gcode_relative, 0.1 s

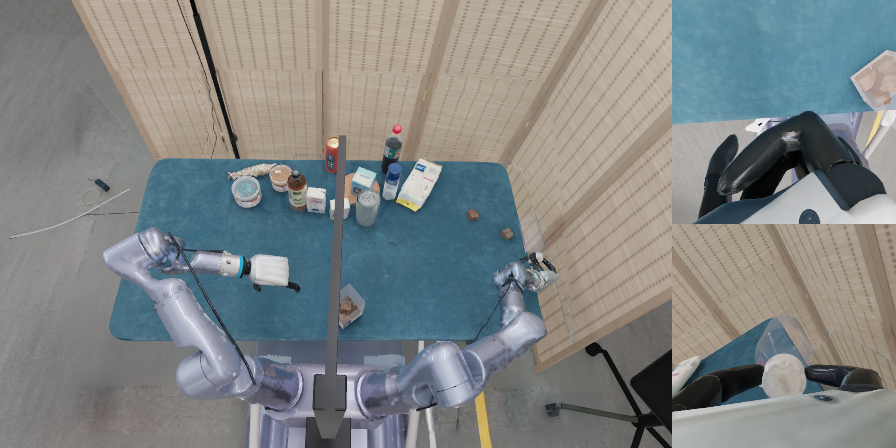R 457 -653 93, 98 -14 -12, -18 -86 -48, 31, tips -10 97 113, -24 125 139, -27 79 86, -39 82 70, -56 79 65. L 272 163 187, -24 -4 -97, -1 -100 5, 95, tips 14 76 133, 26 159 138, 30 80 88, 41 82 68, 57 79 64. Camera -136 0 1289, 50 0 -87, 4 -100 2

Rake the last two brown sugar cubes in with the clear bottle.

T1 G91 G1 X0.0 Y-0.7 Z-6.7 A0.0 B0.0 C0.0 S0.0
T2 G91 G1 X0.0 Y0.0 Z0.0 A0.0 B0.0 C0.0 S101.0
